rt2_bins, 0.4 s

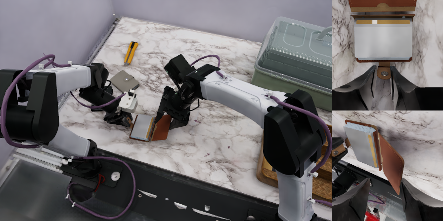R 208 117 72, -5 43 -90, 6 -90 -43, 47. L 190 244 39, 5 -74 -67, -100 -7 1, 20. Camera -119 0 714, 49 16 -85, 30 -95 -1

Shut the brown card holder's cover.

0 128 128 128 128 128 128 112 128 128 128 128 128 128 219
